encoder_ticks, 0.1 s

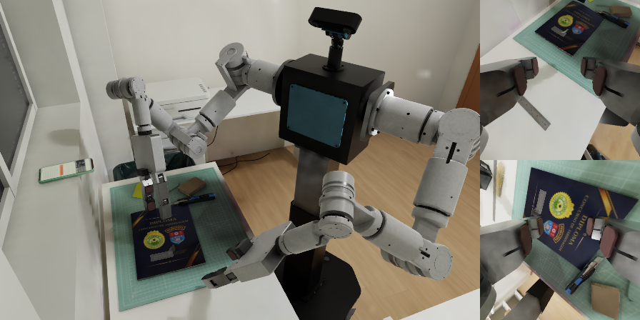R joints 149 -83 95 85 -150 130 21, 534 -329 80, 23 35 -91, -11 -92 -39, 101. L joints -137 -83 128 -94 -61 88 27, 582 29 117, 9 -67 -74, -99 -11 -2, 102. Torso joints 270. Base. Head 0 46. Camera 1053 518 957, -62 -54 -56, -66 75 0
3744,1103,3126,3018,336,3524,2285,101,488,1102,3504,983,1353,3051,2354,102,270,0,0,2048,2048,2567

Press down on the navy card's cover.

3759,1077,3003,3018,322,3504,2410,101,488,1102,3504,983,1353,3051,2354,102,270,0,0,2048,2048,2567
